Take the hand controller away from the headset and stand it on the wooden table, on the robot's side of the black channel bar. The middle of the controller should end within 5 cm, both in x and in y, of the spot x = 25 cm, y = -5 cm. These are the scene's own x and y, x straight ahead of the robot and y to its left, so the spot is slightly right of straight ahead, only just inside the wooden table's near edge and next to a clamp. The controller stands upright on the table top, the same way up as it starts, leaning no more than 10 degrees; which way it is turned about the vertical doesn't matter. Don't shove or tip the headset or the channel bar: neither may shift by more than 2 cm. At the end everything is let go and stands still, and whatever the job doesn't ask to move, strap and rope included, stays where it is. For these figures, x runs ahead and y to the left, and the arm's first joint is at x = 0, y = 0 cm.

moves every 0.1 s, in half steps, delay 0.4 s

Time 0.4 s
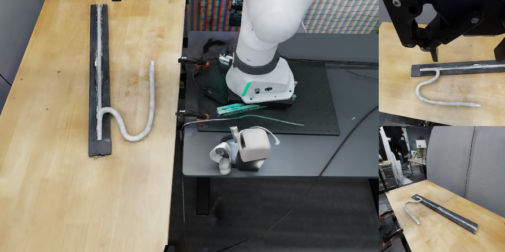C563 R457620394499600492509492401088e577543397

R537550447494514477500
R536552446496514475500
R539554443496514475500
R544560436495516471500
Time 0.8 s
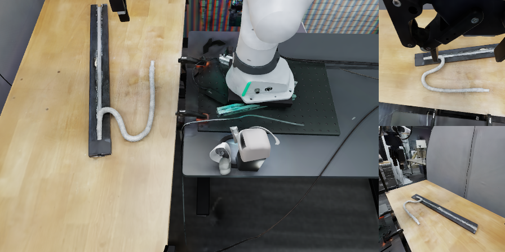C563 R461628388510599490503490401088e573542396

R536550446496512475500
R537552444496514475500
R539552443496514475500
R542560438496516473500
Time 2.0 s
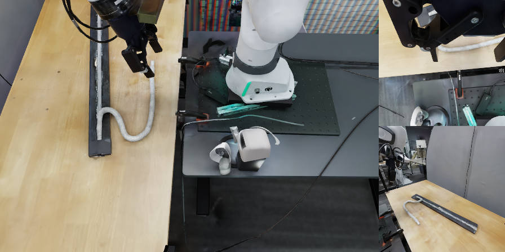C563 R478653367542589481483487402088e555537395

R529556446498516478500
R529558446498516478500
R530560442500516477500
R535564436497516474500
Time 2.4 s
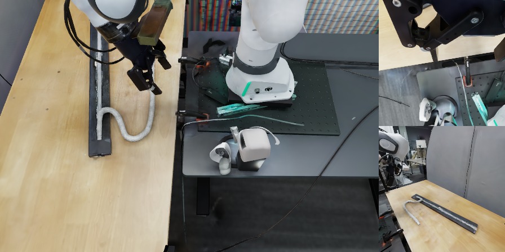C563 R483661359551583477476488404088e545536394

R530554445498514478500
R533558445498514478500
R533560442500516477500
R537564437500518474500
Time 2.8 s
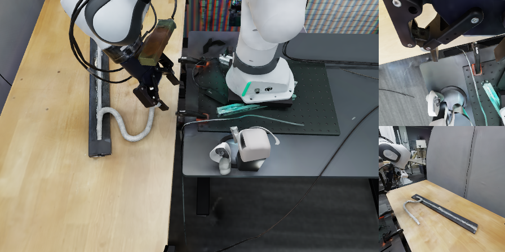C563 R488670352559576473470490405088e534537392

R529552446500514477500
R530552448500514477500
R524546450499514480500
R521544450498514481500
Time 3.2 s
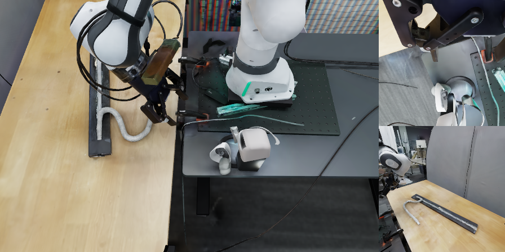C563 R494678346565569469463492407088e523539390

R519538454499512483500
R513534459499510486500
R506524467500508490500
R505520471499508493500
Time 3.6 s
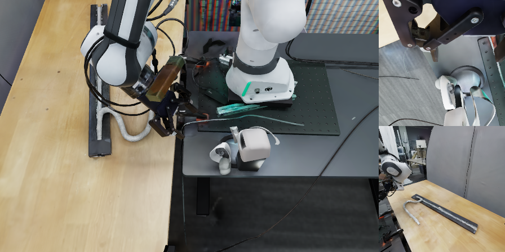C563 R500685340571561465458496409088e513543388

R501514473501506494500
R503512475499506496500
R503512475499506496500
R506514475499506496500
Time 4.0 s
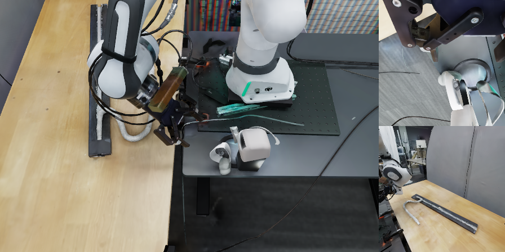C563 R503690337574556462455498411088e506546386

R506514475499506496500
R502512478500506497500
R498508481
R495504484
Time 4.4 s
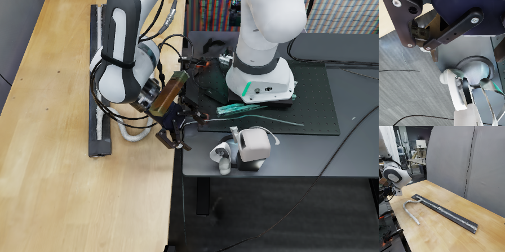C563 R504691335575554461454499411088e503548386

R493502485
R493502485
R496502488
R497502493
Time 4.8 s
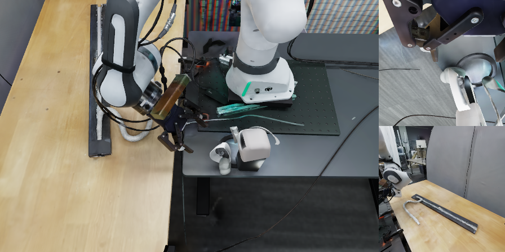C563 R506692334575552460453500412088e502549385

hold
hold
hold
hold
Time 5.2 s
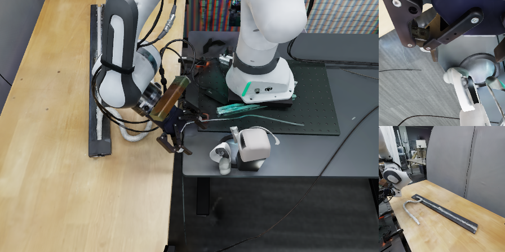C563 R505693333574553459452500412088e501549385

R513510497
R527520491
R550538485500498500500
R567548482
R566546486499494498500
R561542487497494500500
R551536490
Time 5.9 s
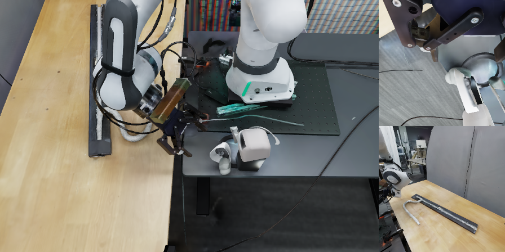C563 R506695331574553459451500413088e500551384

R544530491
R538524493
R533520496
R523512500
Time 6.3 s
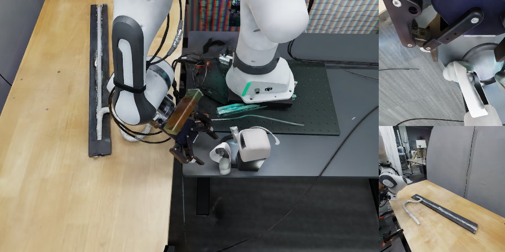C563 R515701327575553460452502412088e496554380

R521510501
R518508501
R520508499
R523508500
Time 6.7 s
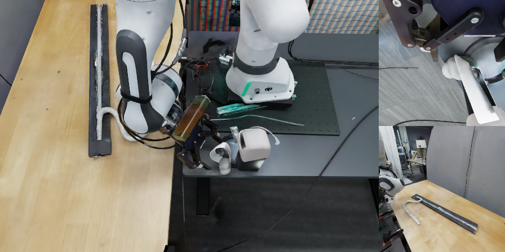C563 R519705326575552460452502412088e494557378

R524510498
R521508501
R515504503
R511502507
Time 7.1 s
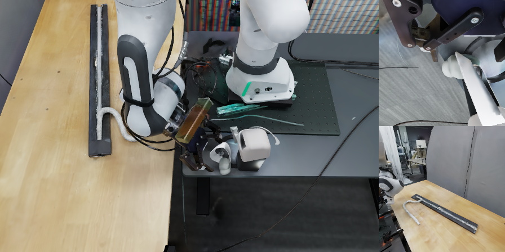C563 R521706325575552460452501412088e493558377

R508500507497498503460
R506500508497498503460
R506498508497498503460
R506498508497498503460
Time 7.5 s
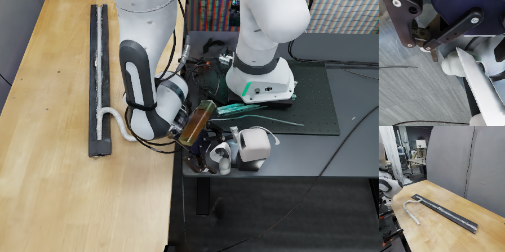C563 R523707324575552460452502412088e492558376

R504498505500498503460
R501498504500498503460
R500498503501500502460
R500498503501500502460
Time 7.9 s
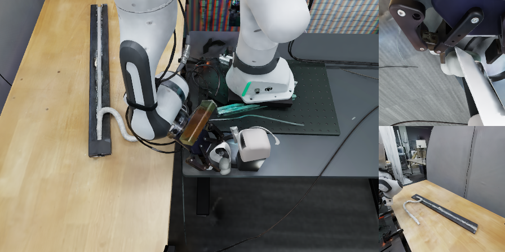C563 R523707324575552460453500412057e492559376

R500498503501500502460
hold
hold
hold
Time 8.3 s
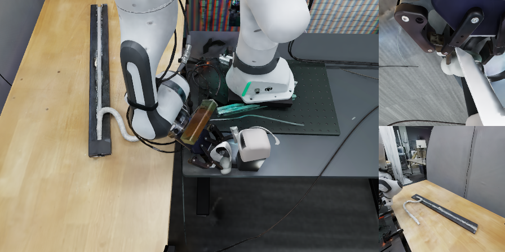C563 R524708324575552460453500412049e492558376

hold
hold
hold
hold
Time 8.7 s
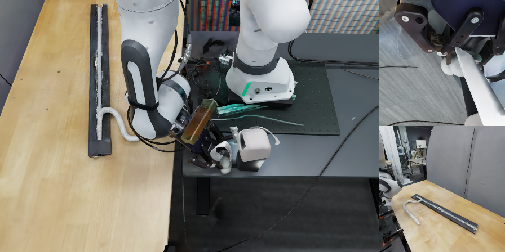C563 R524707325575553460453500412049e492558376

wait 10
R483488501
R466476502
R437452520499498498490
R413432539
R408416574500492497490
R412406599502490499490
R431420612502490499490
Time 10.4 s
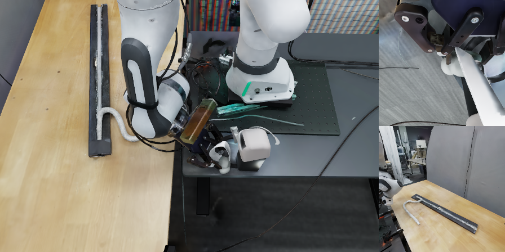C563 R521706324574553460453499412049e495556378

R447438612503490497490
R460456609503490497490
R475474584502492496490
R474484583502492496490
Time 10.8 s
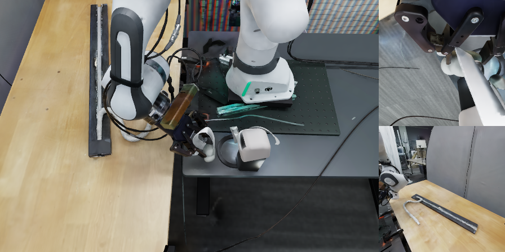C563 R508694334576553462456498410049e501550383

R471488588502490496490
R462488600502488496490
R467490583499490496490
R465494587497490497490
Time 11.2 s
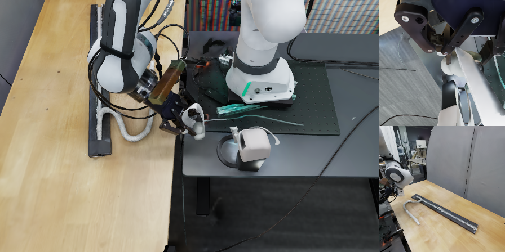C563 R503689346576554465459499409049e505547388

R464496593497490497490
R462500605497488497490
R468502588499490496490
R466504592498490494490
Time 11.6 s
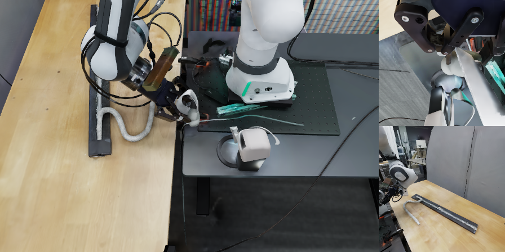C563 R498687356577554468462500408049e505547391

R466508594498488494490
R462512605498488494490
R468512588498490494490
R467516593497490493490
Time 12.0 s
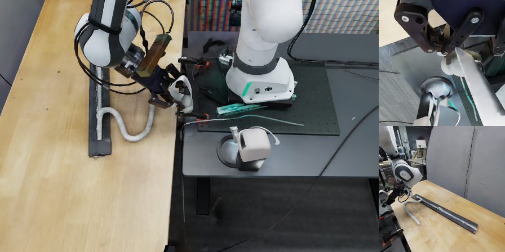C563 R494686367578556470464500407049e504547394

R467518599497488493490
R462520610498486491490
R470518591498490491490
R470528593498490491490
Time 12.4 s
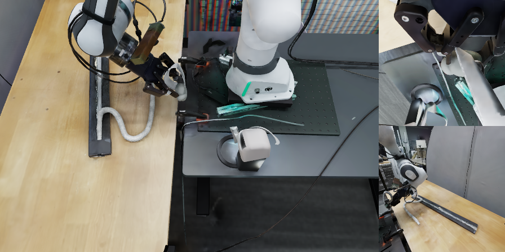C563 R489686377578556473467500406049e502548397

R471538595498488494490
R467546606498486494490
R476540588498488491490
R480556583498490491490
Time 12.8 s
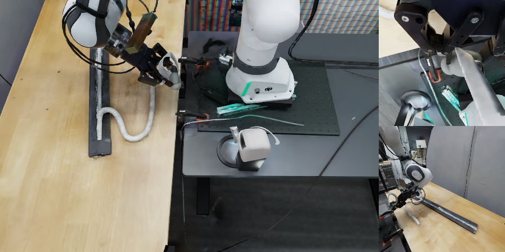C563 R484688387579556475470500405049e498551399

R483566575498488491490
R485574574498488491490
R485574568499488493490
R491574559499490496490
